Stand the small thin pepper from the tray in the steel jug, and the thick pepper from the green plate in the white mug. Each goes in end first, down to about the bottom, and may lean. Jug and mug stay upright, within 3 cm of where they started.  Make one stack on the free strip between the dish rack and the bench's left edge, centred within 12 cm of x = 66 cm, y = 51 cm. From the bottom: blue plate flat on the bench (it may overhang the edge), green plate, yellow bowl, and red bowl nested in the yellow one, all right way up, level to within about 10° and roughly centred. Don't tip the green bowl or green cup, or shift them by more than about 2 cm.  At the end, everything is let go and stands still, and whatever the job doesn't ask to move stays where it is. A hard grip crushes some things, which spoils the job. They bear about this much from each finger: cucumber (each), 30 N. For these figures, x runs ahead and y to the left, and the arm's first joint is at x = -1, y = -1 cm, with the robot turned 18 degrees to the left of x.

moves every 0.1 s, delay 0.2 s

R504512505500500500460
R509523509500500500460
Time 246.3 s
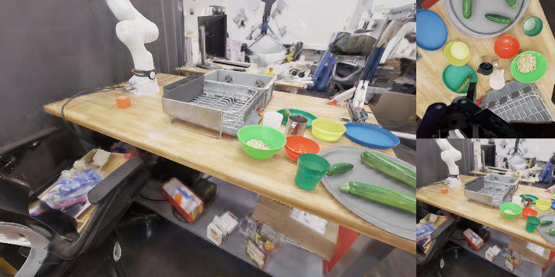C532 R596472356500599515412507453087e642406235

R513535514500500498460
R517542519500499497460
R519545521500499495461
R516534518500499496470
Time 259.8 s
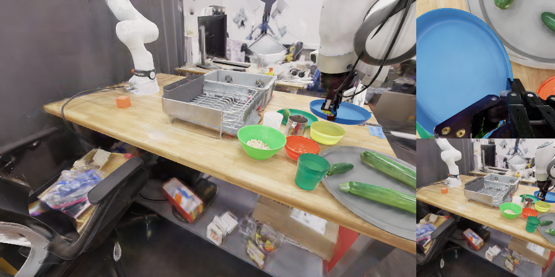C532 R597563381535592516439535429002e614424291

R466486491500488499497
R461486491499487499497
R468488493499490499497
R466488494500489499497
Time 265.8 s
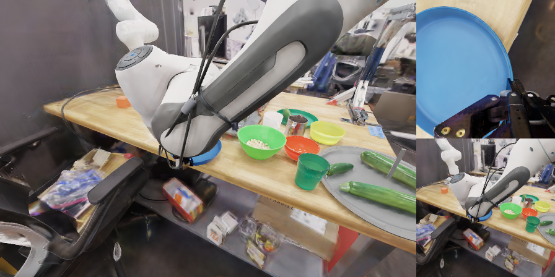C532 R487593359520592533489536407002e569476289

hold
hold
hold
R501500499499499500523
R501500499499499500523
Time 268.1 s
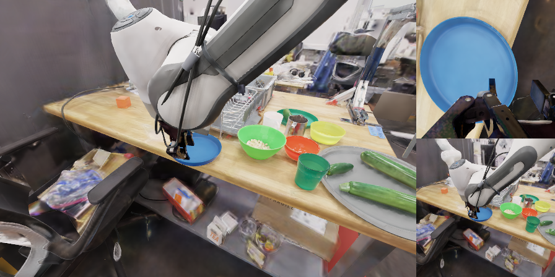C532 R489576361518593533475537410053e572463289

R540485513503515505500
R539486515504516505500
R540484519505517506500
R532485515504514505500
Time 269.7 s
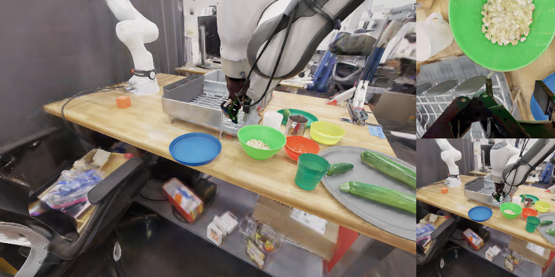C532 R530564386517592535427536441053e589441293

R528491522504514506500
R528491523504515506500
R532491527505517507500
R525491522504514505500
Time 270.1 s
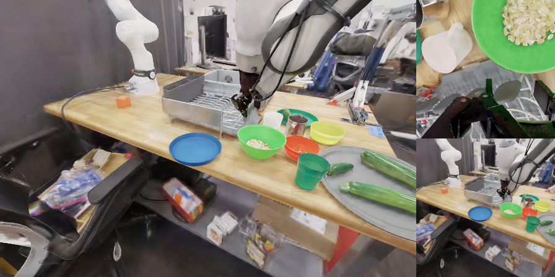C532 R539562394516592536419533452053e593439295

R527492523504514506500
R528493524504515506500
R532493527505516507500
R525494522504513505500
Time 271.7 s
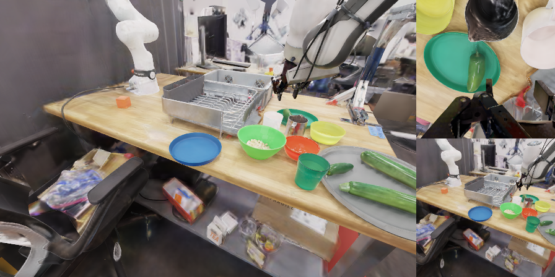C532 R579561419516591538401516503053e604440303

R517520530504507502500
R514525532503504501500
R513529534502503500500
R510527531
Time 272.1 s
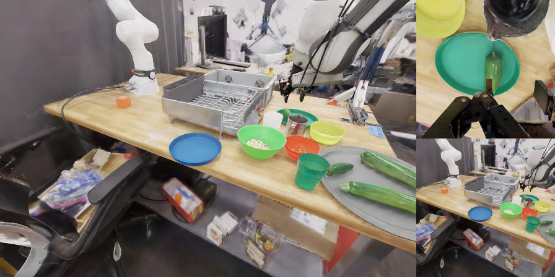C532 R587566424516591539401513511053e606444307

R505527529
R499524526
R496522523
R494519521
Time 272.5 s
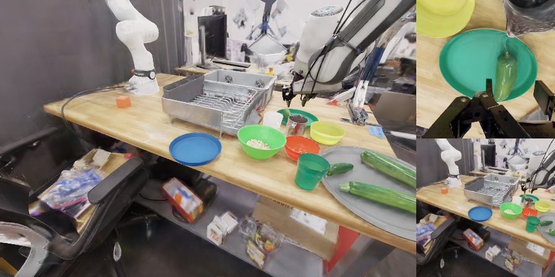C532 R593573429517591539402513514053e606450311

R494517519
R494512517
R494511516
R494510515
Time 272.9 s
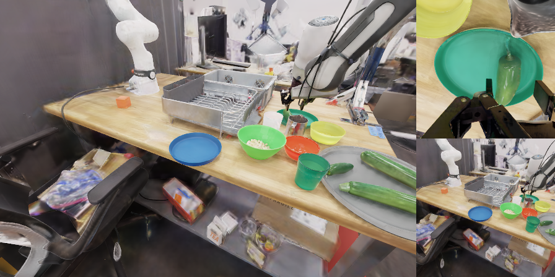C532 R593578432518591539402513514053e607455314

R494511515
R494512515
R494511514
R493509513
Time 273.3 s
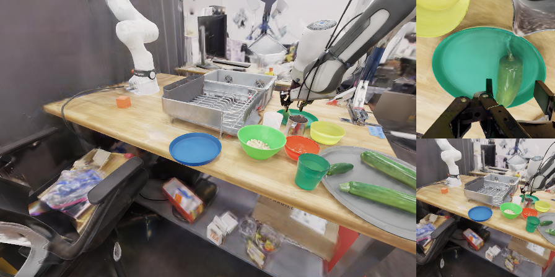C532 R594580433517590539402513514053e607457315

R493506511
R493504510
R493504510
R493503509
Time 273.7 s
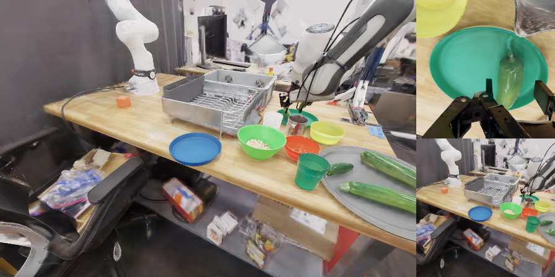C532 R594581434518590539402513514053e607459316

R494504508
R496503506
R498502503
hold
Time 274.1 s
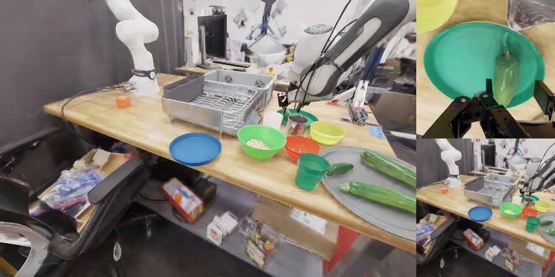C532 R592582436517590540402512513053e607461316

hold
R501498498
R501498498
R501499498
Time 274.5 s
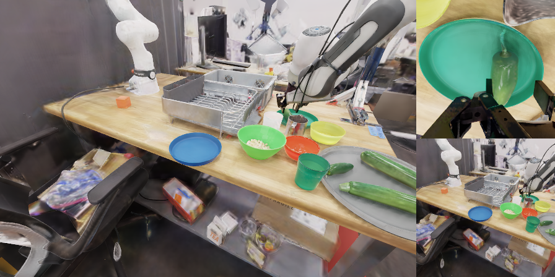C532 R592582437517590540402512513053e607462317

R501499497
R501499497
R501499498
R501498498
R500498498
R500498499
R500498499
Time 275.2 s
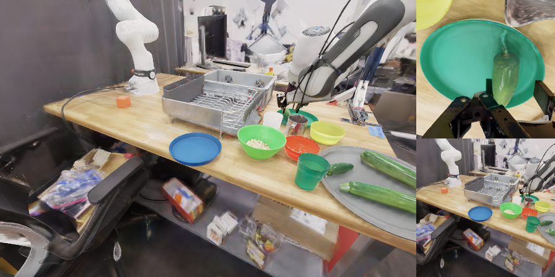C532 R592582437517590540402513513053e607462317

R500498499
R500498499
hold
hold
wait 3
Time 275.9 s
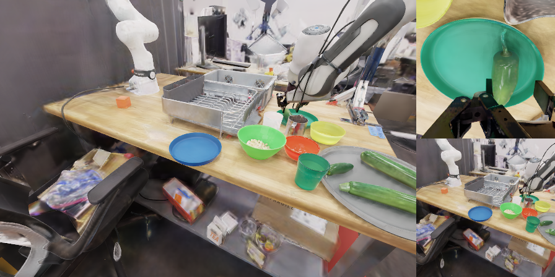C532 R592582437517590540402513513053e607462317

R502509503
R504516506
R504520509
R504523512
R503523514
R501521515
R500519514
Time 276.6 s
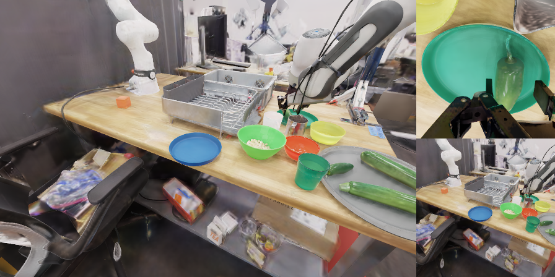C532 R594586437517591538402513513053e607464318

R499517514
R499514513
R499514512
R500515512
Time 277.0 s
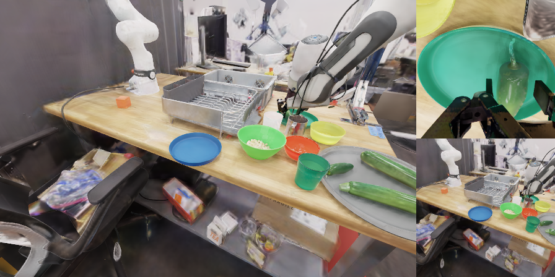C532 R595589438517591538402513513053e608468319

R499513511
R499511510
R498509509
R498507509
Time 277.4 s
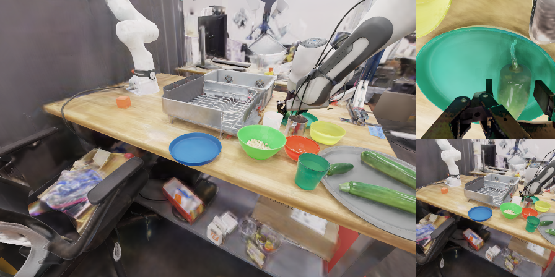C532 R595591439518591538402513514053e608469320

R498507508
R498507508
R499507507502500501486
R499505506502500501486
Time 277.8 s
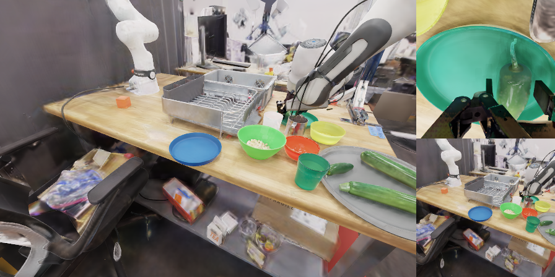C532 R595591439517591539402513513053e608471320

R499503504501500501490
R499500503
hold
hold
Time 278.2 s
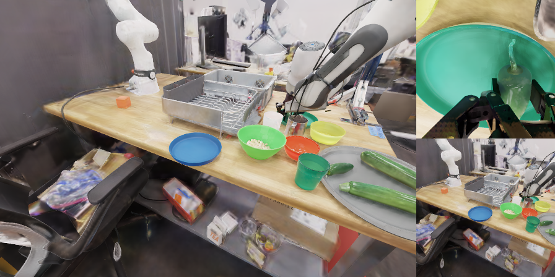C532 R595593441517590539402513514039e608473320

hold
hold
hold
hold
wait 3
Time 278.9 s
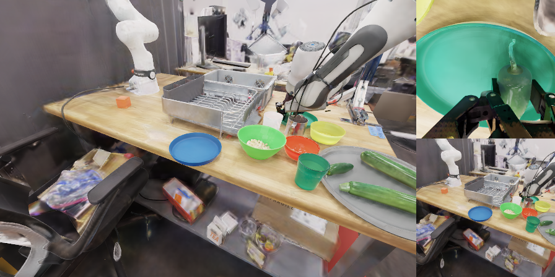C532 R595593441517590540402512514039e608473321

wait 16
R500490494498502501500
R501479490496504503500
R499469487492509508500
R498459486487513511500
